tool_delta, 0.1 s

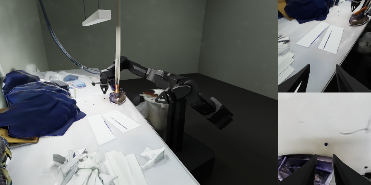R -310 523 1433, -4 100 3, -32 -4 95, 30. L 104 334 819, -74 51 44, 51 0 86, 49. Base. Camera 585, 0 34 94, 100 0 0

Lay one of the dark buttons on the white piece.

R501500505501500504499 L500500500500500500501 B500500500
